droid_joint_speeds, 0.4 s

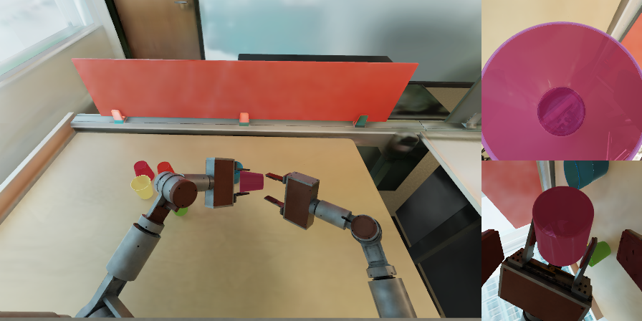R joints 103 -88 -95 -89 60 51 50, 518 -95 193, 64 71 -30, -43 1 -90, 78. L joints -99 -108 123 -97 -13 63 -103, 558 -14 171, 45 -70 -55, 76 -2 65, 75. Torso joints 82. Base. Camera 61 2 812, 68 0 -73, 0 -100 0

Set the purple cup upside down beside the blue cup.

[0.00, 0.00, 0.00, 0.00, 0.00, 0.00, 0.00, 0.08, 0.00, 0.03, 0.03, 0.00, -0.01, -0.01, -0.06, 0.60, 0.000, 0.000, 0.000, 0.000]
